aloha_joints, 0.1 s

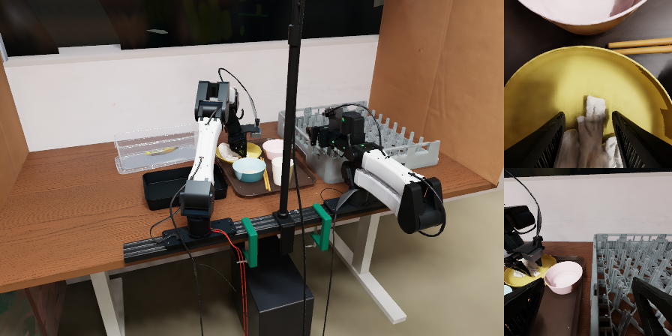R joints 6 0 1 -5 1 1, 243 -234 179, 100 7 -7, 6 -100 -1, 91. L joints -26 142 120 -61 19 81, 440 -14 31, -2 -34 -94, -96 28 -8, 49. Camera -823 367 688, 83 -27 -49, -31 -95 0
[-0.451, 2.476, 2.093, -1.063, 0.329, 1.407, 0.54, 0.098, -0.001, 0.016, -0.089, 0.014, 0.025, 1.00]

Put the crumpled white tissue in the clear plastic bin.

[-0.452, 2.491, 2.111, -1.078, 0.306, 1.419, 0.53, 0.098, -0.001, 0.016, -0.089, 0.014, 0.025, 1.00]
